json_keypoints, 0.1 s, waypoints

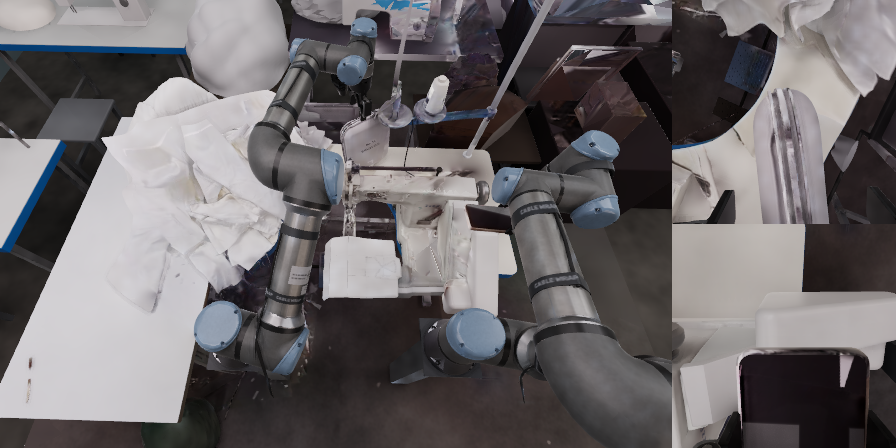R 311 -440 344, -1 17 -99, -100 0 1, 81. L 782 -33 284, 0 -1 -100, 92 40 0, 87. Camera -162 24 1166, 48 1 -88, 3 -100 0
{"right": {"points": [311.7, -460.4, 462.3, 361.4, -439.9, 343.8, 260.3, -440.2, 344.4]}, "left": {"points": [781.9, -32.6, 404.0, 830.7, -11.6, 283.8, 732.5, -54.8, 284.2]}}

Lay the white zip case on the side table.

{"right": {"points": [311.5, -461.6, 462.6, 341.2, -440.3, 344.3, 280.5, -440.6, 344.6]}, "left": {"points": [784.3, -33.8, 399.8, 833.1, -12.6, 279.5, 734.9, -56.4, 280.0]}}
